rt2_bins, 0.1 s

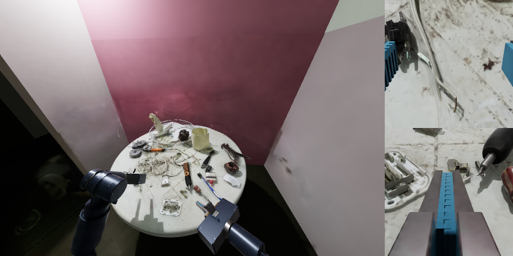R 410 -29 108, 68 61 -41, 67 -75 0, 0. L 541 314 112, 59 0 -80, 0 -100 0, 58. Base. Camera 142 -1 666, 88 1 -48, 1 -100 0

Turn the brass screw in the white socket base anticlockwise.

0 128 128 128 128 128 128 255 128 128 128 128 128 128 99 130 128 128
